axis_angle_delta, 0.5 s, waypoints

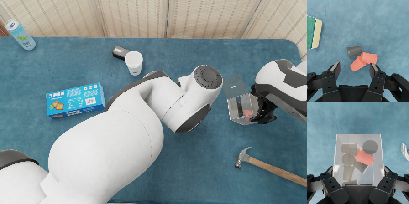R 547 -366 97, -1 26 -97, -100 -6 0, 76. L 511 -139 68, 1 2 -100, 28 -96 -1, 56. Camera 245 -27 865, 38 2 -93, 4 -100 0

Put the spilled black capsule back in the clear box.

right position: 0.0 0.0 0.0; rotation: -0.34 -0.31 -0.89 0.1; gripper: 3.5
left position: 2.5 1.1 -1.0; rotation: -0.04 0.02 1.00 28.1; gripper: 5.6
